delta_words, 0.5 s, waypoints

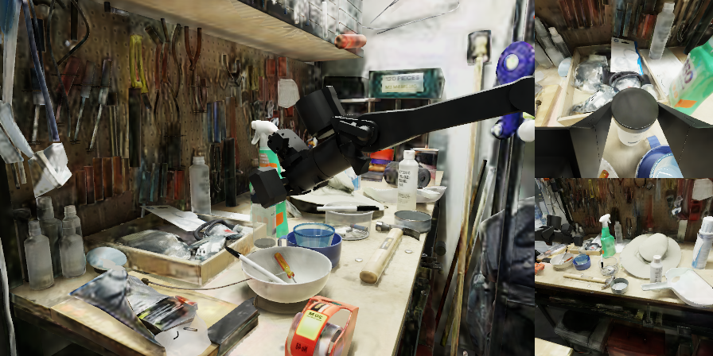R -6 159 660, -68 51 52, 60 0 80, 45. Camera 290, 0 19 98, 100 1 0

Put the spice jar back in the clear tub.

R right 94 up 57 away 87 cw 11 close 15
